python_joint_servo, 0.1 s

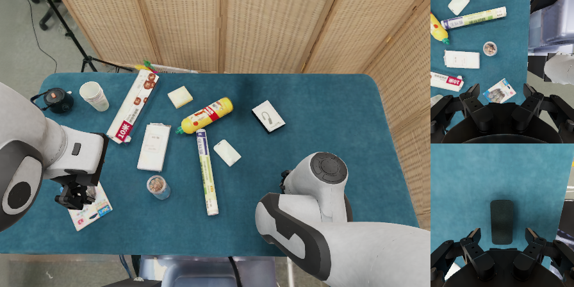R joints 1 -5 0 -164 -1 159 41, 358 -244 75, 0 0 -100, -100 -9 0, 85. L joints -1 -41 1 -153 0 111 44, 328 246 305, -1 -2 -100, -100 -1 1, 85. Camera 196 -39 855, 40 3 -92, 6 -100 0
right.servo_j([0.021, -0.090, -0.003, -2.860, -0.009, 2.774, 0.719])
right.gripper.move(0.085)
left.servo_j([-0.016, -0.708, 0.020, -2.667, -0.009, 1.945, 0.771])
left.gripper.move(0.085)

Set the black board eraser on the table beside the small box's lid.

right.servo_j([0.021, -0.078, -0.004, -2.854, -0.007, 2.776, 0.716])
